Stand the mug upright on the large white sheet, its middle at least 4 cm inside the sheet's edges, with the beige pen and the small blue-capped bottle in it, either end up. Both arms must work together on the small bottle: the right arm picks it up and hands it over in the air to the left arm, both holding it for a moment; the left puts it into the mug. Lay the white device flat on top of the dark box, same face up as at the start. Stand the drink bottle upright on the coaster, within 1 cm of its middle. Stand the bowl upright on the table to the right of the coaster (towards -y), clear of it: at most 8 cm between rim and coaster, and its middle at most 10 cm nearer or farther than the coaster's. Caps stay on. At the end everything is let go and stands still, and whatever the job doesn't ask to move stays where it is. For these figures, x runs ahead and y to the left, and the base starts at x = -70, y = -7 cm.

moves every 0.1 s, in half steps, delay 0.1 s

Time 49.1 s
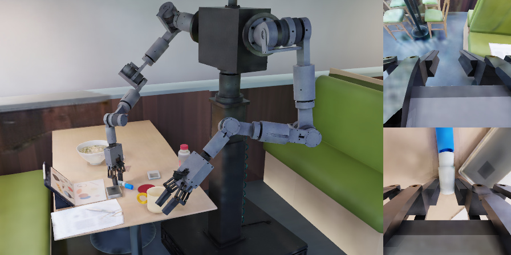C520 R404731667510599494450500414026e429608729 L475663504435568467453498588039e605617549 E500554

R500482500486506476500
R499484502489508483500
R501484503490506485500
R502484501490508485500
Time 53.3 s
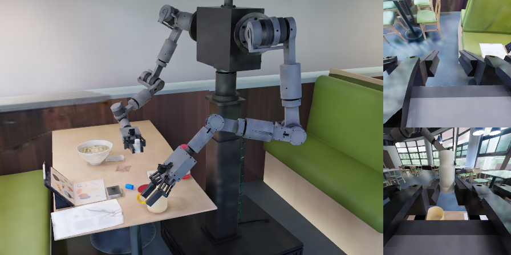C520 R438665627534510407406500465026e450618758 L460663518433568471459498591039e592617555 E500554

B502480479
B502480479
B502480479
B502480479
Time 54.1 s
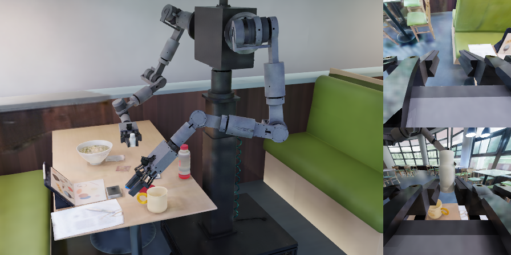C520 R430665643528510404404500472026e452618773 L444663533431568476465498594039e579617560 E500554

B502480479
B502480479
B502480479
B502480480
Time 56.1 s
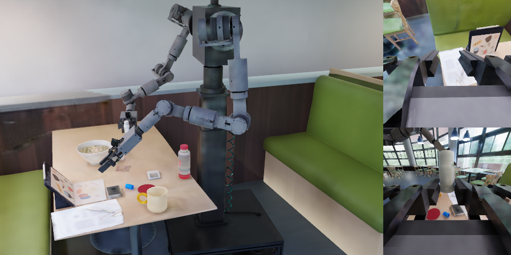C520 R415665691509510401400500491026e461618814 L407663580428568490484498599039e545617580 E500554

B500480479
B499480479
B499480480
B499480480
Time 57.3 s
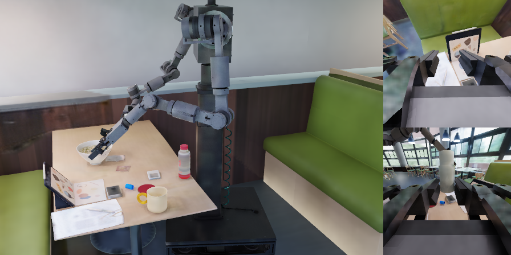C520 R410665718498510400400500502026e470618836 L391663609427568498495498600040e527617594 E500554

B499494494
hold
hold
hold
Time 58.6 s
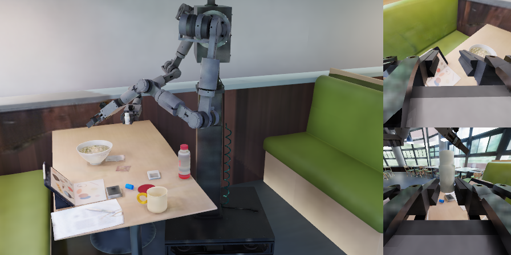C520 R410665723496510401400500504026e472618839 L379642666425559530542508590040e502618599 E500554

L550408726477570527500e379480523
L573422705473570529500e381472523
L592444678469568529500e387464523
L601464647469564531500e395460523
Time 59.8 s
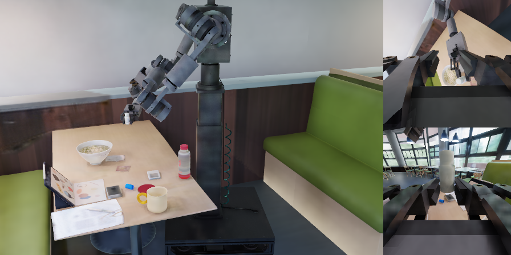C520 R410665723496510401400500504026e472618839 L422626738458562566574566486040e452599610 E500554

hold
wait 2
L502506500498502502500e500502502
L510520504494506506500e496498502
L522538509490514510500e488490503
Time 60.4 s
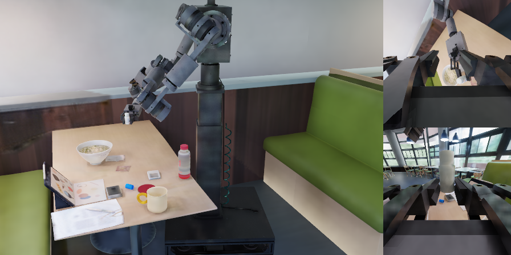C520 R410665723496510401400500504026e472618839 L422627738458562566573566484040e451599610 E500554

L532556507483522513500e480484503
L536574502477526515500e476480505
L540594494471532519500e472476507
L539608482469536523500e468472507
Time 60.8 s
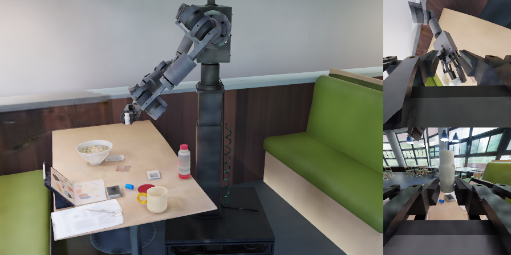C520 R410665723496510401400500504026e472618839 L430641740463567564561570462040e447596611 E500554

L538622466465538522500e468470505
L529630445463540522500e468468507
L522638423461542522500e468466503
L513640400457542522500e468466503
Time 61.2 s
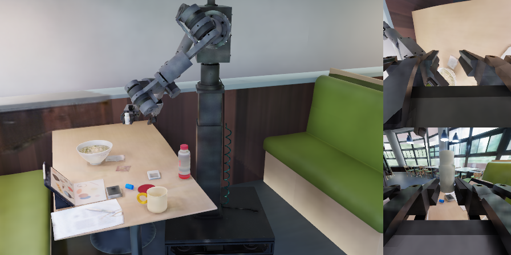C520 R410665723496510401400500504026e472618839 L437664733468576556537565433040e441590612 E500554

L499636382457542520500e470466505
L486628365457540520500e470464501
L479616353459538518500e474468501
L471600349459536514500e476468497
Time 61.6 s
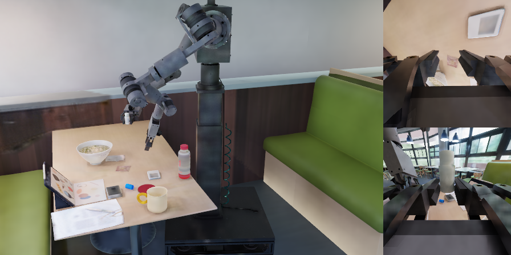C520 R410665723496510401400500504026e472618839 L437697704470588537498539408040e434582613 E500554

L465580350461532512500e480472495
L462566356466528508500e482474495
L462550370472522507500e484476495
L469536392478518505500e488484497
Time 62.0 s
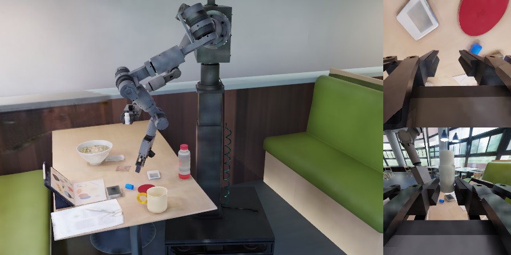C520 R410665723496510401400500504026e472618839 L430714672469593520474511404040e430576612 E500554

L478524419482514503500e492488498
L486512453490506504500e496494500
L495504484e498500500
hold
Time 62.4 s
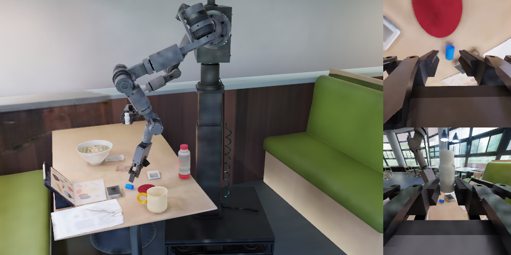C520 R410665723496510401400500504026e472618839 L426718658468594512466500406040e428574611 E500554

hold
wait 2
L494510502500504500507
L488520501500506498507
L488520501500506498505
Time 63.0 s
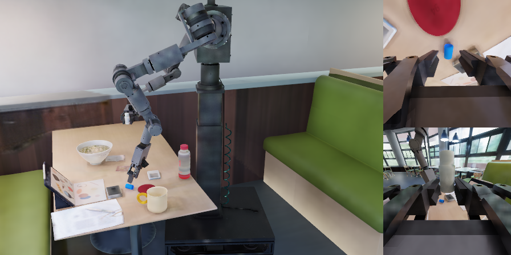C520 R410665723496510401400500504026e472618839 L424719657467594512465500406042e429574611 E500554

L488518501500506500500
L492516502500506500500
L498510502
L498510502
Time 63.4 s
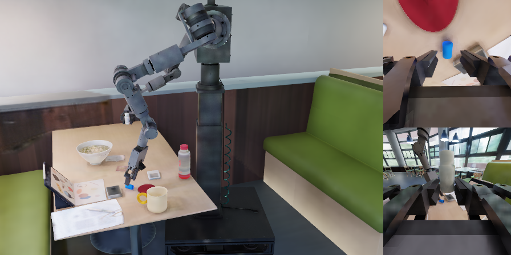C520 R410665723496510401400500504026e472618839 L421722658468594514461500408044e429575612 E500554

L496512502
L498514502
L498514502
L498512502
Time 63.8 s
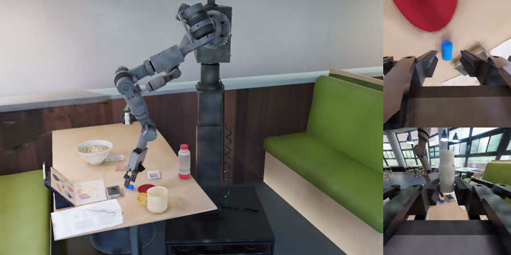C520 R410665723496510401400500504026e472618839 L420725658468594514460500408044e430576613 E500554

L498510502
L498508502
L498508502
L498508500
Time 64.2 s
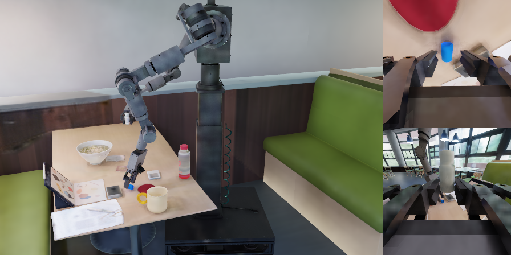C520 R410665723496510401400500504026e472618839 L419727658468594514460500408044e431578613 E500554

L500508502
L500508502
L498506500
L498506500
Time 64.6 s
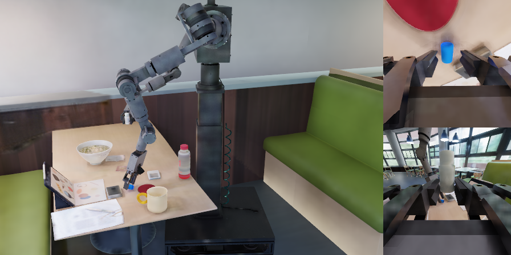C520 R410665723496510401400500504026e472618839 L419728658468594514460500408044e431579614 E500554

L498508502
L500508502
L500506502
L500506502
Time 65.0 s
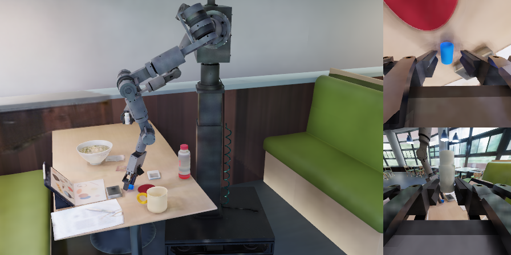C520 R410665723496510401400500504026e472618839 L419730658468594514460500408044e432580614 E500554

L500508502
L500506500
hold
hold
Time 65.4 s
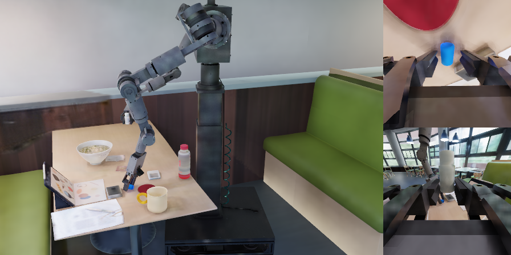C520 R410665723496510401400500504026e472618839 L418731658468594514460500408044e432580615 E500554

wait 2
L500500500500500500495
L500500500500500500495
L500502500500500500495
L498502500500500500491
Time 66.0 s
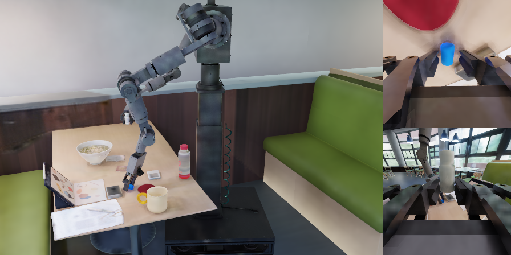C520 R410665723496510401400500504026e472618839 L418731658468594514460500408040e432580615 E500554

L500500500500500500491
L500500500500500500491
L500500500500500500491
L500500500500500500491
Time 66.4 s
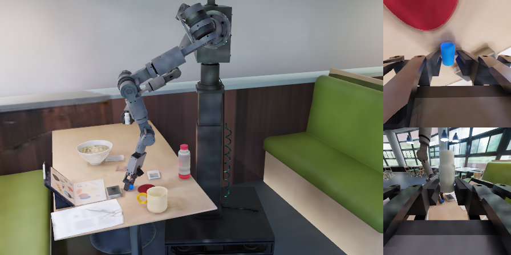C520 R410665723496510401400500504026e472618839 L418731658468594514460500408029e432580615 E500554

L500502500500500500491
L500502500500500500491
L498500500500500500495
L500500500500500500495
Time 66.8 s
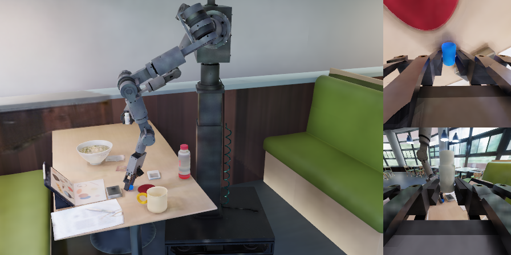C520 R410665723496510401400500504026e472618839 L418731658468594514460500408023e432580615 E500554

L500490500500500500495
L502480500500500500506
L500466500
L496456500
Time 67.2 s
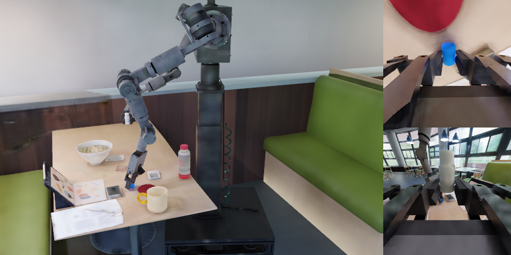C520 R410665723496510401400500504026e472618839 L420729659469594514460501408023e432579615 E500554

L495438526506492490500
L490424550513482481500
L485418559515480479500
L483418561515480477500
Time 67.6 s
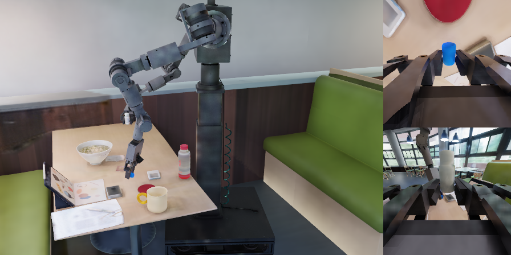C520 R410665723496510401400500504026e472618839 L419714665477596517468509406023e424565614 E500554

L483420563515478477500
L483420563515478477500
L487420563515480477500
L487418563515480477500
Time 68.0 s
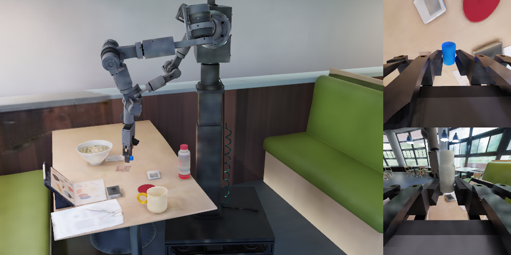C520 R410665723496510401400500504026e472618839 L417697678491596525487524404024e419548617 E500554

L487420561515478477500
L485420563515478477500
L487420563515480477500
L489420564517480477500
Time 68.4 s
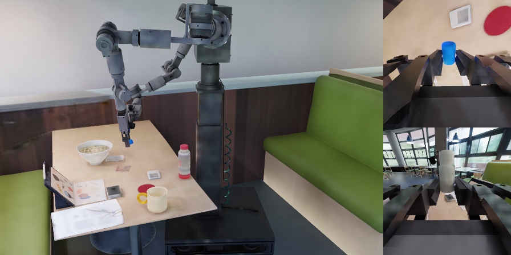C520 R410665723496510401400500504026e472618839 L416681691504593536509535407024e416532623 E500554

L490454536511490488500
L496488510
hold
hold
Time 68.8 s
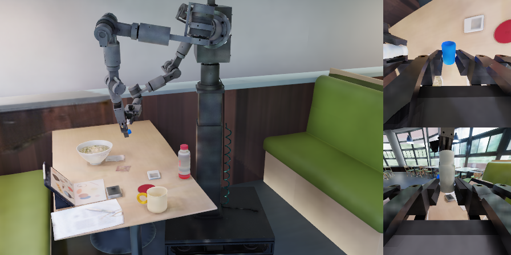C520 R410665723496510401400500504026e472618839 L413672698508591542518540410024e416526626 E500554

hold
L510500510502494494500e500508498
L538500544513482481500e499532482
L570492583528470465500e502566460
L579476606536454450500e509592438
L569456611543442438500e520610423
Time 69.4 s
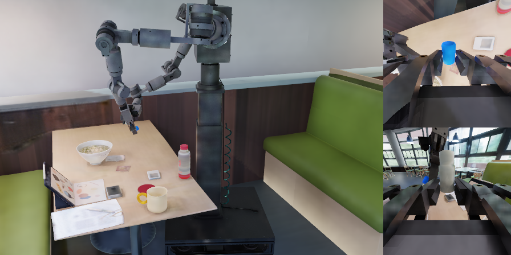C520 R410665723496510401400500504026e472618839 L424670711517581556541546421024e417535621 E500554

L537436602545436432500e532618413
L495426576545432430500e546616406
L452428538545432434500e558608405
L424438501541434440500e564592411
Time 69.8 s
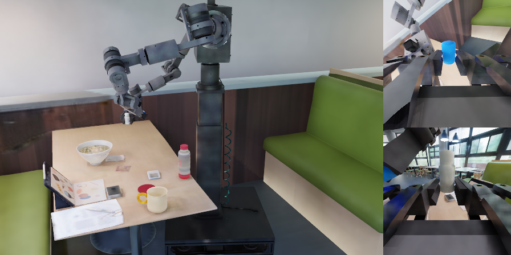C520 R410665723496510401400500504026e472618839 L428655731514547587590531469024e424558603 E500554

L413452472532442451500e562570421
L426468463524456465500e549548440
L453486468515474479500e532528465
L485498485506492492500e513512489
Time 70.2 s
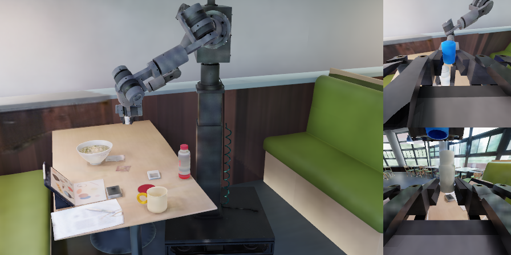C520 R410665723496510401400500504026e472618839 L412645727491526596600501509024e434571589 E500554

hold
hold
hold
hold
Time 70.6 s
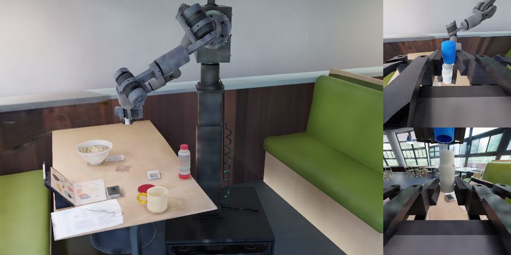C520 R410665723496510401400500504026e472618839 L411646725489524596599499512024e436573587 E500554

L500502498
L498504498
L498506496
L498506496
L498506496
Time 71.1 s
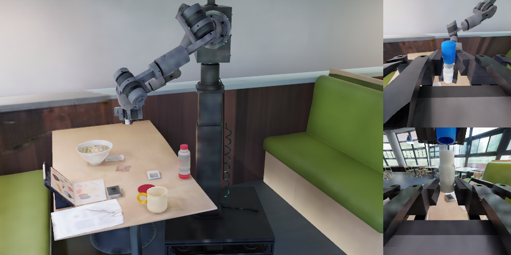C520 R410665723496510401400500504026e472618839 L410646725489524596599499512024e436573587 E500554

L500506496
hold
hold
hold
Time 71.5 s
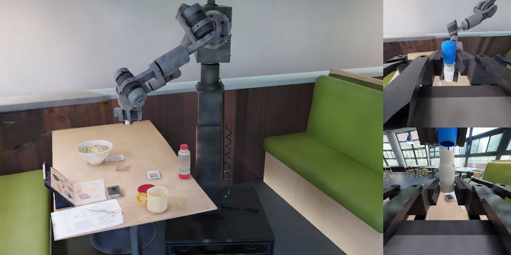C520 R410665723496510401400500504026e472618839 L410647724489524596599499512024e436573587 E500554

hold
L500502500
L502504500
L502504500
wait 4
L502502502
L504506502
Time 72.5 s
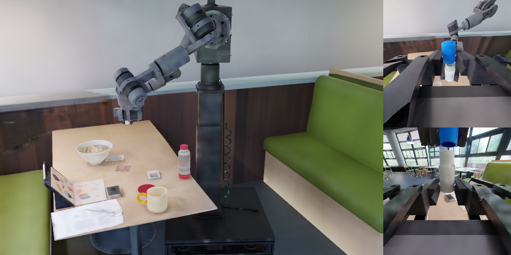C520 R410665723496510401400500504026e472618839 L409647724488524596599499512024e436573587 E500554

L504506502
L504506502
L502504500
hold
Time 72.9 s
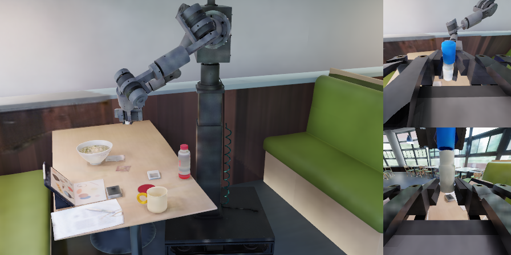C520 R410665723496510401400500504026e472618839 L410648724489524596599499512024e436574588 E500554

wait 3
L500504502
L498506504
L498504502
L500504500
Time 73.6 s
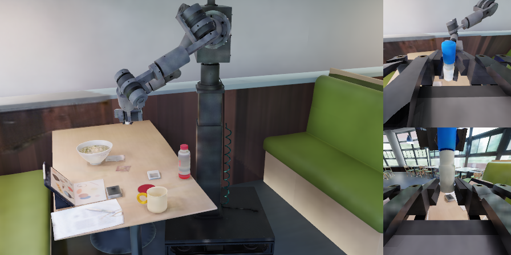C520 R410665723496510401400500504026e472618839 L410649725489524596599500512024e436574588 E500554

L500506500
L500506502
L500508502
L502506500
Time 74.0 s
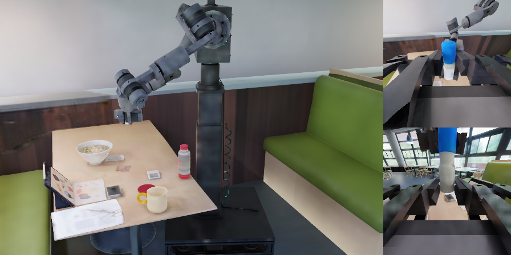C520 R410665723496510401400500504026e472618839 L410650725488524596599500512024e436575589 E500554

L502506500
L500508500
L500508500
hold
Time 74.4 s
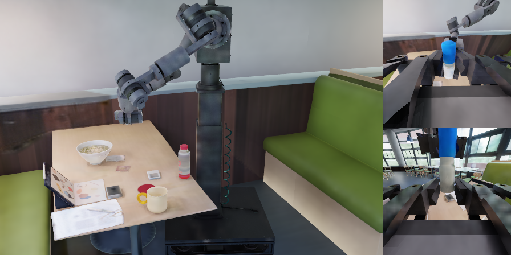C520 R410665723496510401400499504026e472618839 L410651725488524596599500512024e437576590 E500554

L500504502
L500506502
L500504500
L500504500
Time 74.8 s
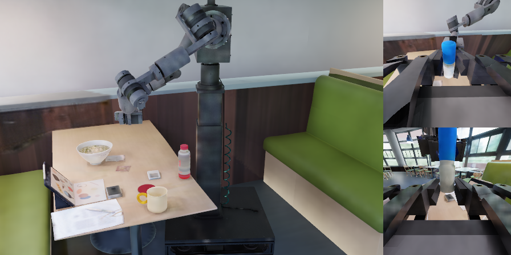C520 R410665723496510401400499504026e472618839 L410652725488524596599500512024e437576590 E500554

L500506500
L500506500
L502504500
L500506500
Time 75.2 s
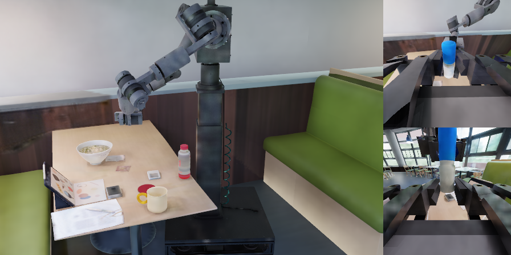C520 R410665723496510401400500504026e472618839 L410652725488524596599500512024e437577591 E500554

L500504500
hold
hold
hold
L500502500498498500523
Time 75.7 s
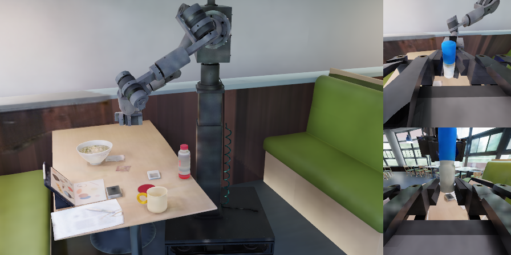C520 R410666723496510401400500504026e472618840 L410653725489524596599500512024e437577591 E500554

L500502500498498500523
L500502500500500500518
L500500502500500500505
hold
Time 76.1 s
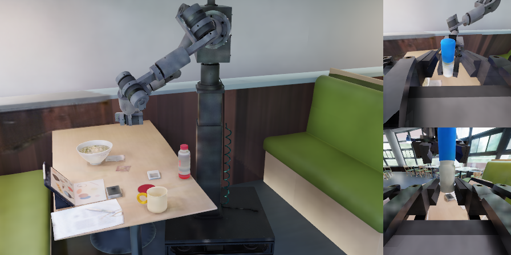C520 R410665724496510401400500504026e472618840 L410654725488525596599500512045e437577591 E500554

hold
hold
L503498488
L503494476
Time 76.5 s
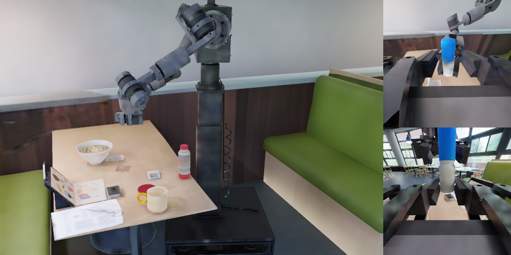C520 R410665724496510401400500504026e472618840 L410654725488525596599499513045e437577591 E500554

L501494472
L501494474
L503494474
L503494472
